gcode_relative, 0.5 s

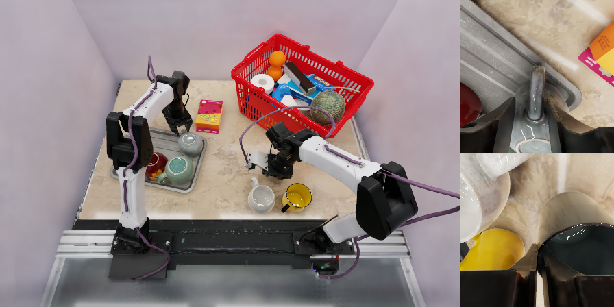R 221 -169 78, 1 21 -98, 100 -8 -1, 6. L 426 206 75, 14 12 -98, 49 -87 -4, 36. Camera -108 11 855, 48 0 -88, 0 -100 0

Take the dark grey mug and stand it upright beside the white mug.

T1 G91 G1 X0.0 Y0.2 Z-0.3 A-0.1 B0.1 C0.0 S0.3
T2 G91 G1 X-0.6 Y0.3 Z-16.9 A0.3 B0.0 C0.3 S35.8
